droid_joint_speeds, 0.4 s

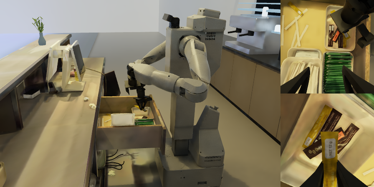R joints -52 -26 88 111 27 -52 81, 342 92 -82, -5 10 -99, 85 53 1, 20. L joints 20 67 -25 -122 9 43 81, 420 227 99, -6 -46 -89, -100 -4 9, 54. Camera 550 1857 689, -10 -93 -34, -99 11 0

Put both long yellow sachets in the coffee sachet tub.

[0.20, 0.02, 0.00, -0.13, 0.02, -0.03, -0.19, 1.00, 0.00, 0.00, 0.00, 0.00, 0.00, 0.00, 0.00, 0.39]
